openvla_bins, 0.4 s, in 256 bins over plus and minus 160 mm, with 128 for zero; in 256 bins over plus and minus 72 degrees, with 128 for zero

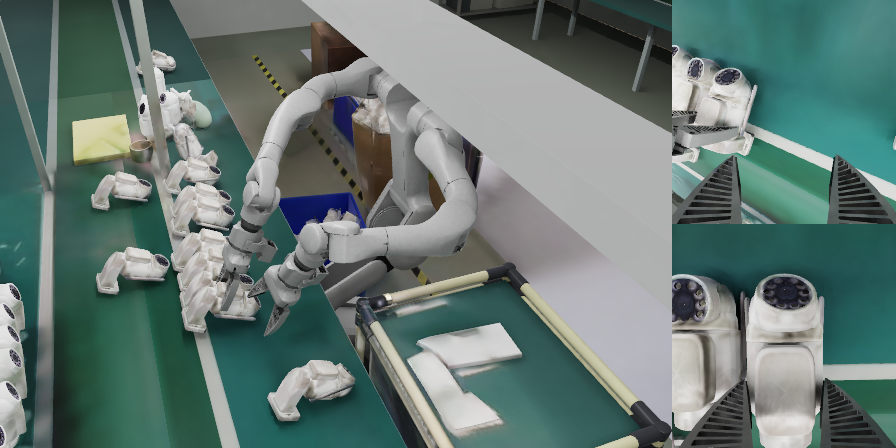R -323 206 1757, -39 83 40, 33 53 -78, 80. L -192 228 1581, -50 59 64, 44 80 -40, 101. Base. Camera 1268, 0 -83 -56

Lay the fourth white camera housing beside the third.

128 135 130 128 127 128 82 182 160 94 106 140 111 213 128 128 128
